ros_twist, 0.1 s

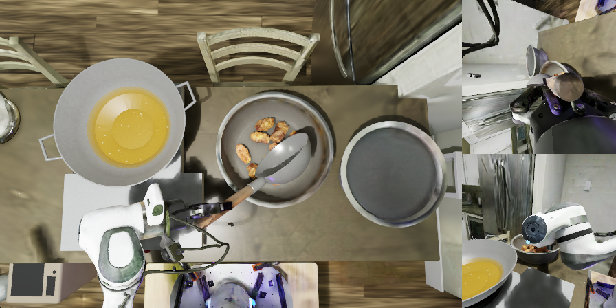R 387 8 252, 11 -91 -39, -12 38 -92, 31. Camera 454 -13 1011, 10 1 -99, -1 -100 -1

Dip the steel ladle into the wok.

twist: {linear: {x: 0.000, y: -0.001, z: -0.004}, angular: {x: 0.03, y: 0.01, z: 0.01}}
gripper: {position: 0.000}
